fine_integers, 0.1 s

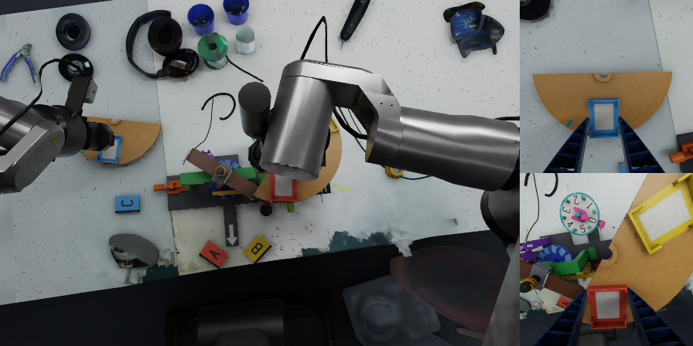R 353 -115 198, -1 1 -100, -13 -99 -1, 50. L 488 271 76, 24 -3 -97, -20 -98 -2, 37. Camera 241 -57 859, 17 -2 -99, -11 -99 0
35255,-11497,19824,-31251,2017,155,4991,48781,27110,7552,30971,-3226,3783,3680

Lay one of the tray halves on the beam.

33506,-9533,18875,-31344,1921,258,3812,48790,27118,7573,30979,-3222,3766,3632
